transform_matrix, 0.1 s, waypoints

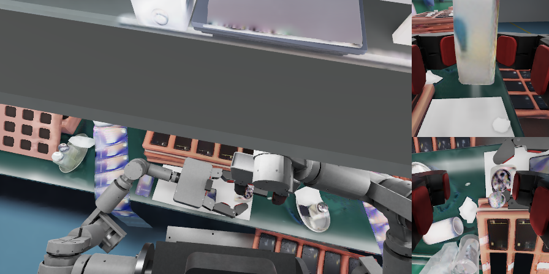R 275 -129 288, -2 -13 -99, 21 97 -14, 106. L 278 -113 161, -17 -97 -14, -98 18 -6, 17. Camera 79 54 1171, 41 2 -91, 9 -100 2
right matrix: -0.978 0.208 -0.025 0.275 0.209 0.969 -0.135 -0.129 -0.004 -0.137 -0.991 0.288; gripper: 0.106
left matrix: -0.081 -0.982 -0.173 0.278 -0.132 0.183 -0.974 -0.113 0.988 -0.056 -0.145 0.161; gripper: 0.017

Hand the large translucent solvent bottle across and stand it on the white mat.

right matrix: -0.979 0.202 -0.022 0.275 0.203 0.970 -0.133 -0.129 -0.005 -0.135 -0.991 0.287
left matrix: -0.091 -0.977 -0.194 0.279 -0.126 0.205 -0.971 -0.096 0.988 -0.064 -0.141 0.149; gripper: 0.008
